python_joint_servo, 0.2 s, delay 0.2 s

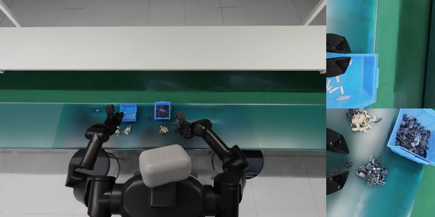R joints -30 -29 42 -97 -83 64 -48, 440 -101 33, 35 14 -92, 36 -93 -1, 33. L joints -10 40 -13 -94 59 42 20, 553 336 60, 71 -4 -71, 1 -100 7, 5. Camera 33 -15 1297, 41 2 -91, 1 -100 -2
right.servo_j([-0.522, -0.512, 0.741, -1.690, -1.452, 1.126, -0.844])
right.gripper.move(0.033)
left.servo_j([-0.177, 0.702, -0.232, -1.634, 1.026, 0.739, 0.344])
left.gripper.move(0.005)

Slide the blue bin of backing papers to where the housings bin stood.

right.servo_j([-0.544, -0.500, 0.787, -1.632, -1.375, 1.098, -0.765])
right.gripper.move(0.029)
left.servo_j([-0.181, 0.688, -0.248, -1.606, 1.005, 0.716, 0.328])
left.gripper.move(0.000)
